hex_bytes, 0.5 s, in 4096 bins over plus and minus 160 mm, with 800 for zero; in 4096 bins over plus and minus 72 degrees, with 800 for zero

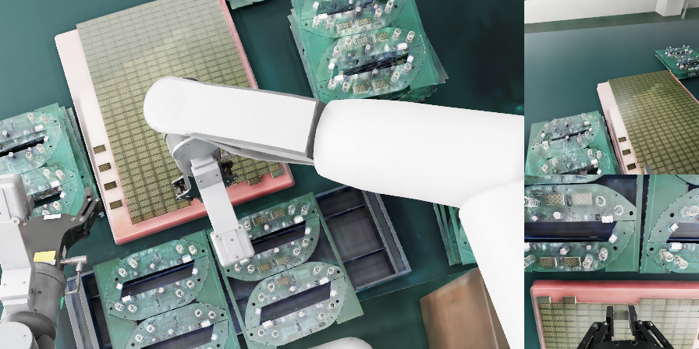R -78 920 273, 1 100 -1, -94 1 -33, 17. L -265 821 231, -9 58 81, 99 0 12, 70. Camera 992, 0 95 31, 100 0 0

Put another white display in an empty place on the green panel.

C9059474D8537FA7F7CD4800800800800800800000
